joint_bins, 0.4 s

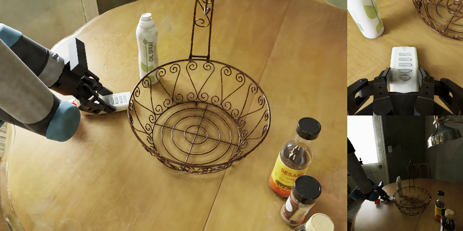R joints -148 -55 127 -189 -121 44, 468 296 26, 60 -23 -76, -35 -94 0, 45. Camera 260 -290 675, 37 53 -76, 82 -57 0

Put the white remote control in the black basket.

128 128 128 128 129 128 16
